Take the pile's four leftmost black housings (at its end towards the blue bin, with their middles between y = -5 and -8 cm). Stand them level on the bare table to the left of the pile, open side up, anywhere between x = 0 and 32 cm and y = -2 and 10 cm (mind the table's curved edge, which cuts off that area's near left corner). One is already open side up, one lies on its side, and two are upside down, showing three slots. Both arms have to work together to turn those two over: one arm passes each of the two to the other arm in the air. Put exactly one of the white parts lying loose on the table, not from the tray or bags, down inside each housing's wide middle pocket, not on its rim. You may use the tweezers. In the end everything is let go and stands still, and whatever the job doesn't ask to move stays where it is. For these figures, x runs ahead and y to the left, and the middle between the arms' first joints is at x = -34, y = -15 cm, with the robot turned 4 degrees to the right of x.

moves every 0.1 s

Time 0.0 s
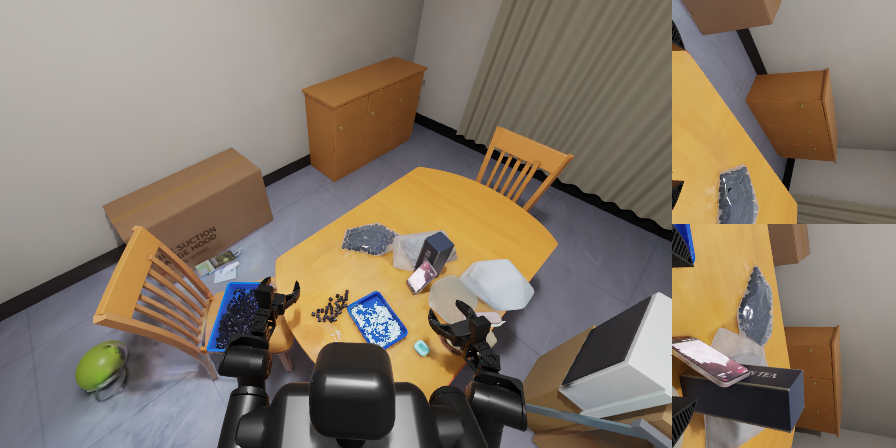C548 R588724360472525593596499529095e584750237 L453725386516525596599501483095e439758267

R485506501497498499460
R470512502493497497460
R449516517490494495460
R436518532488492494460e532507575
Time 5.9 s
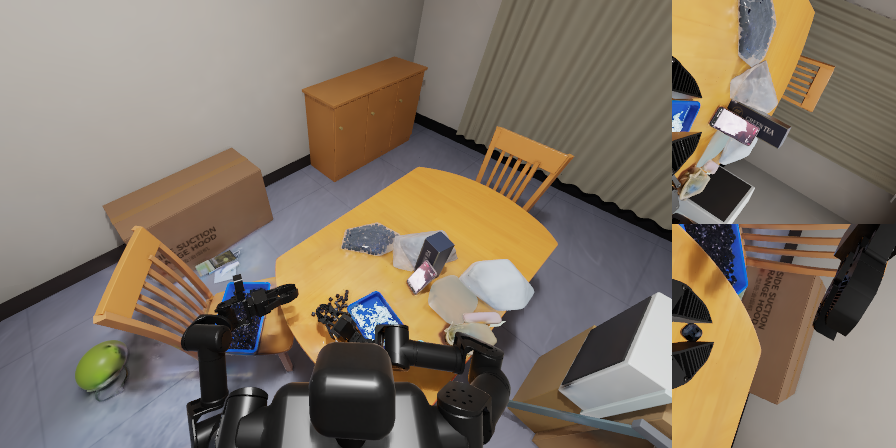C548 R483748363426520565558470576015e610727304 L465725371592505539536452420028e415749274

R511481480523481505500 L511503488494527484500
R512482484523482505500e520492481 L512502488494527484500
R512481486524482506500e512497486 L512502488493527484500
R514481488524483507500 L512502488494528484500
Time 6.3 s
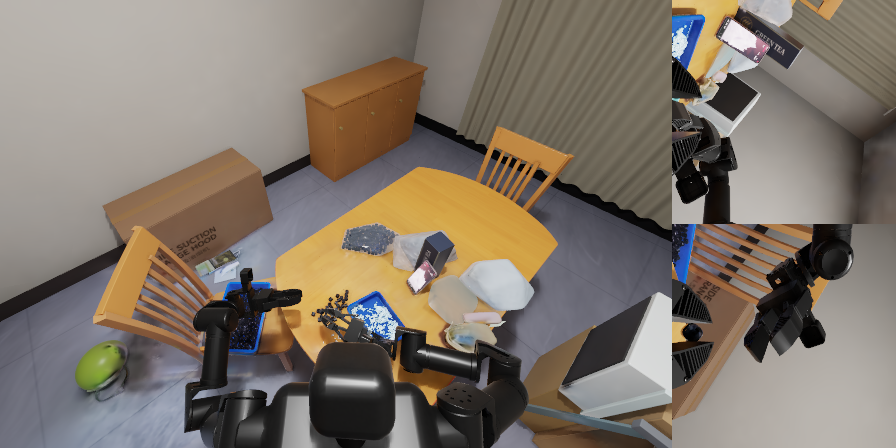C548 R487737354410491543541447575015e618723299 L470725365598482499489443419028e410743285

R514481489525483506500 L512501490494526485500
R513480490525483506500 L513501491494525486500
R510477491525483506500 L518500489497516491500e503492519
R508476492525483506500 L524501487498508496500e498497503
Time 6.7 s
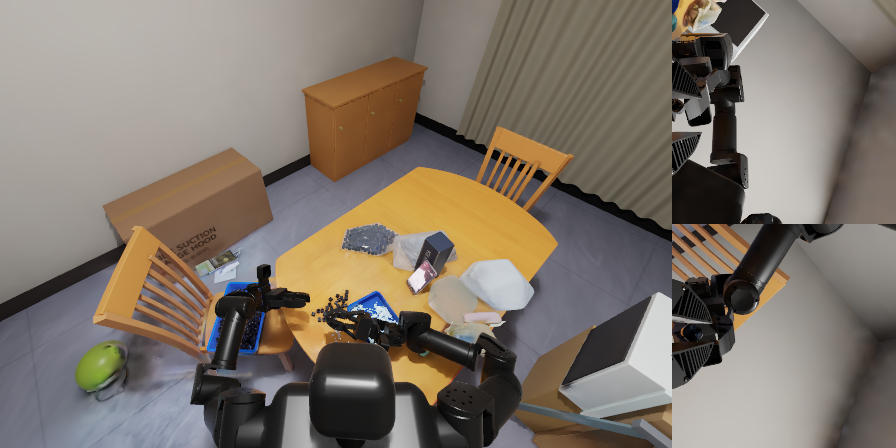C548 R492728347405471510529426560015e614723304 L476725360590465473456443430028e412740295

R499484501518488504500 L521502485499503500500
R491492510512493503500e473509520 L521501486
R493497506506496502500e483508510 L511499492
R499499505 L503499497
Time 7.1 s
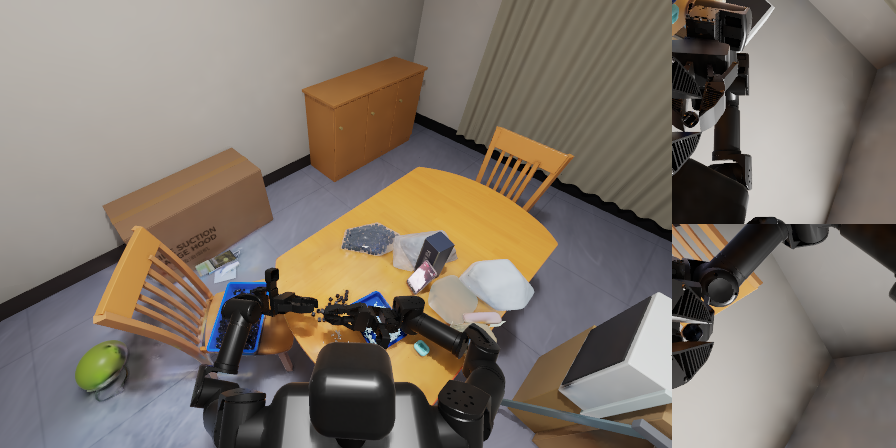C548 R490724349406467495526418551015e606725310 L483725356589465472455442431028e412742293

R501501501
hold
hold
L505499497
L511497493
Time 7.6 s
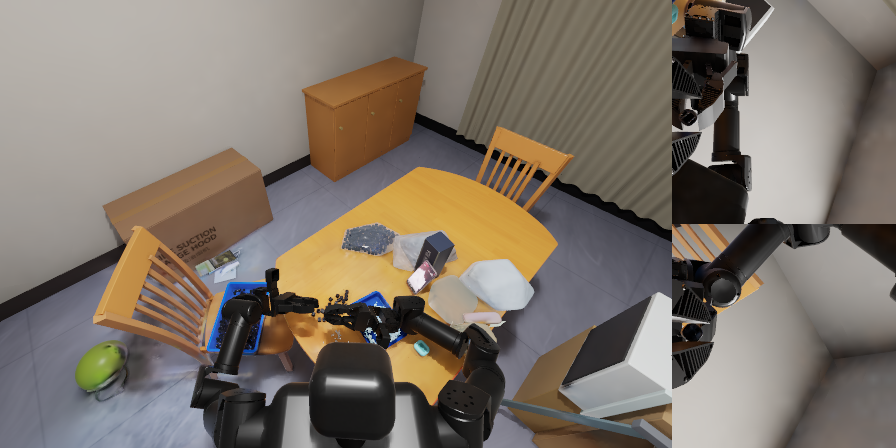C548 R490725349406467495526418551015e606725310 L484725355589465472456442431028e412742293

L512497492
L510498493
L507498495e496498498
L506498496e495497499
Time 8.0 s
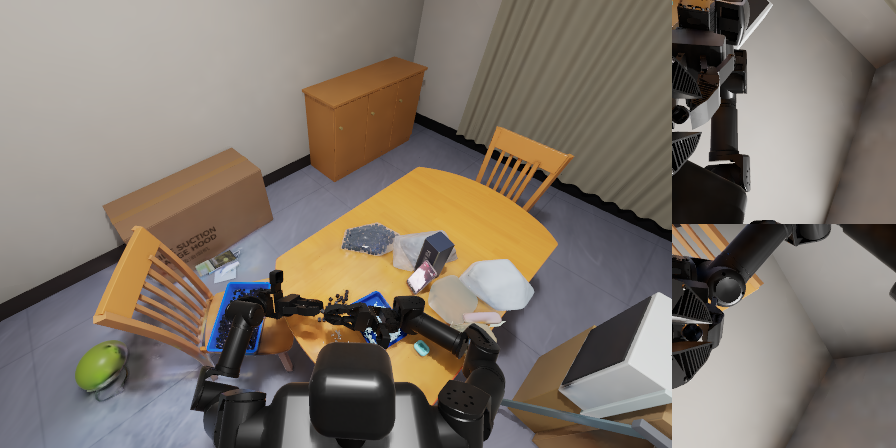C548 R490725349406467495526418551015e606725310 L488724353589464472455443431028e413743291

L503501497500501500482
L502500498500501500482
L500500500500500500487
L500500500500500500495
